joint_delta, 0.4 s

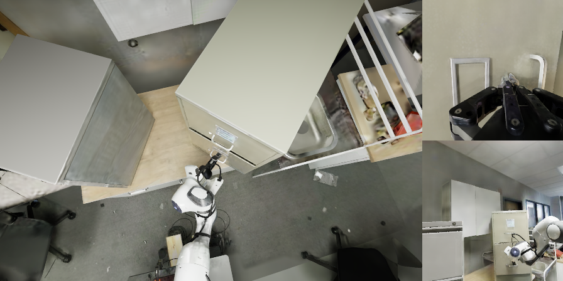R joints -30 29 8 -98 -107 154 25, 740 -342 281, 59 -66 -46, -34 31 -89, 0. Camera 576 -259 1385, 22 -6 -97, -19 -98 1

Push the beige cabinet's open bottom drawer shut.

R493535500551530515451500
